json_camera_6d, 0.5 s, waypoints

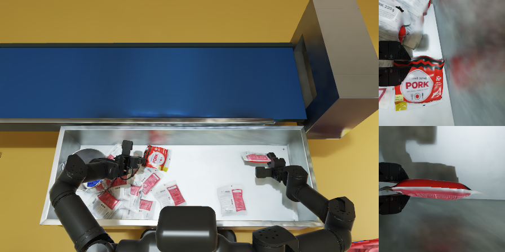R 436 177 1446, 0 -16 99, -3 -99 -16, 21. L -270 189 1494, 21 4 98, 96 15 -22, 11. Camera 1510, -1 -43 -90
{"right": {"position": [0.436, 0.177, 1.446], "rotation": [-1.000, 0.028, 0.005, -0.028, -0.986, -0.162], "gripper": 0.021}, "left": {"position": [-0.270, 0.189, 1.494], "rotation": [0.157, -0.988, 0.008, 0.965, 0.151, -0.216], "gripper": 0.011}}

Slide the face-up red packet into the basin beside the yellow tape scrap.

{"right": {"position": [0.359, 0.194, 1.389], "rotation": [-0.881, -0.426, 0.207, 0.457, -0.878, 0.142], "gripper": 0.000}, "left": {"position": [-0.247, 0.191, 1.534], "rotation": [0.156, -0.988, 0.009, 0.965, 0.151, -0.215], "gripper": 0.000}}
